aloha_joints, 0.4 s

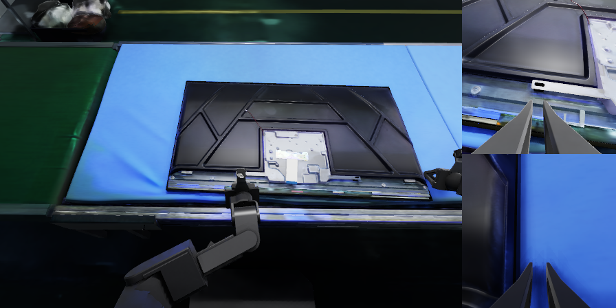R joints -30 47 14 -30 -45 32 33, 481 -604 44, 61 4 -79, -7 -99 -10, 15. L joints 19 -14 -64 97 20 69 -39, 427 74 87, 82 6 -57, 9 -100 2, 12. Camera 141 98 806, 48 1 -88, 1 -100 0
[0.329, -0.251, -1.111, 1.692, 0.347, 1.199, -0.673, 0.12, -0.529, 0.818, 0.236, -0.517, -0.792, 0.563, 0.568, 0.15]

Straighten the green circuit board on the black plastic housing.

[0.285, -0.278, -1.060, 1.683, 0.375, 1.148, -0.626, 0.00, -0.529, 0.818, 0.236, -0.517, -0.792, 0.563, 0.568, 0.15]
